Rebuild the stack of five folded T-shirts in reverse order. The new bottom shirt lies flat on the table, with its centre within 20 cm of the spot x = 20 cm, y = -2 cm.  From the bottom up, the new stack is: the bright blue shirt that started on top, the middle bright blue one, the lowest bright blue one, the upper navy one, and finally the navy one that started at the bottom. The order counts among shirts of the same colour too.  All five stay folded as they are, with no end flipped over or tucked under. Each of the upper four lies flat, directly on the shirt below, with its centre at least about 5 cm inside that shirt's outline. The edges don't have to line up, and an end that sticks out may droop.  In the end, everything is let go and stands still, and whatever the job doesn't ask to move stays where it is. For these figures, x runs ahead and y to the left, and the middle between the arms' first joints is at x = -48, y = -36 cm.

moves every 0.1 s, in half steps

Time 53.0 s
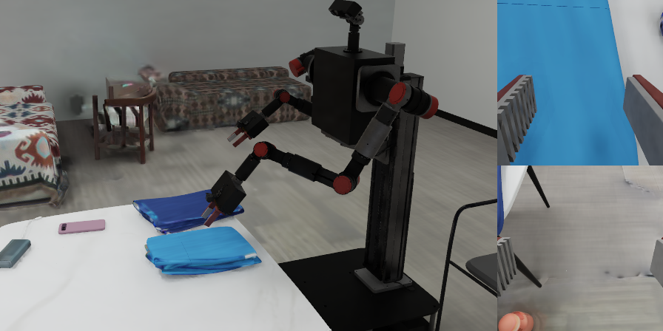C520 R483681809424560474468500595070e599665852 L466701659439579490473491596045e576661646

L500500626506496501500e491498590
L492504624504496503500e489490593
L484506625506496503500
L476520610
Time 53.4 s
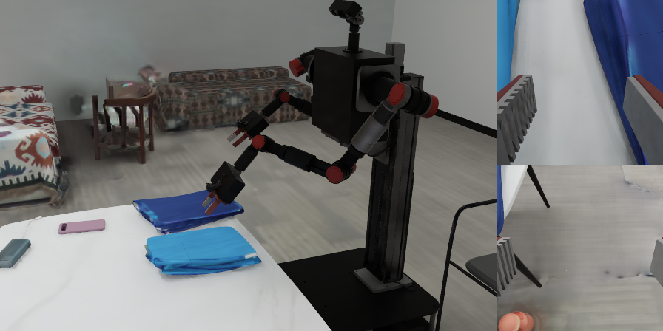C520 R483681809424560474468500595070e599665852 L464703684439579491469487594045e574659663

L471534593
L478530561
L485520540
L491508519
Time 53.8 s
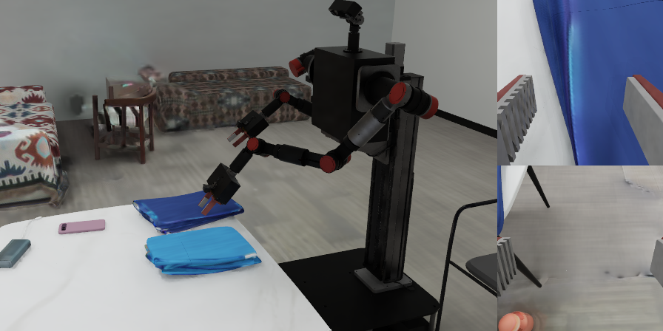C520 R483681809424560474468500595070e599665852 L461709696439579491470487594045e570653671

L497502504
hold
hold
hold
L500514502
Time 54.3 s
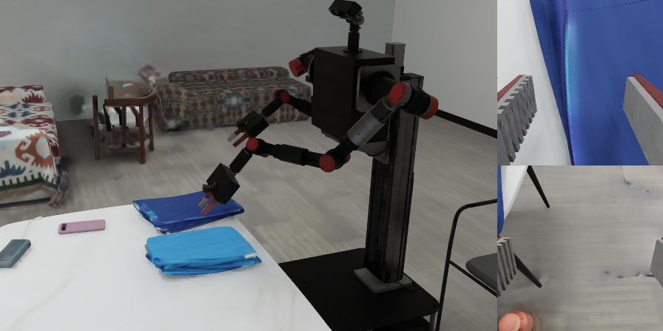C520 R483681809424560474468500595070e599665852 L460709696439578491470487594045e569653671

L500530502
L500528500500500498495
L500522500500500500495
L500510502500500500471
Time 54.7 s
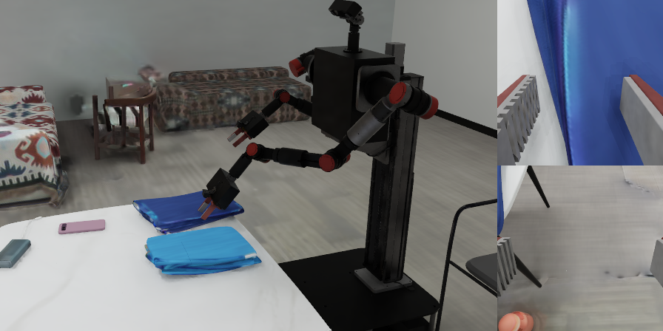C520 R483681809424560474468500595070e599665852 L460714696439579491469487594037e569653671

L502504500498502500473e494498487
L500502500500500500468e492498485
L500502498500500500480
L500500500500500500490
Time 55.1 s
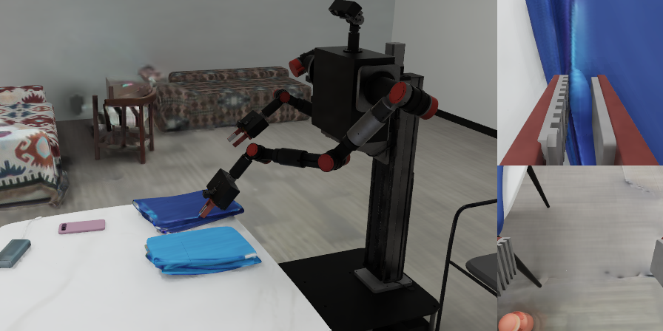C520 R483681809424560474468500595070e599665852 L460715697439579491470487594011e568652669

L500500500500500500491
L500500502500500500491
hold
hold
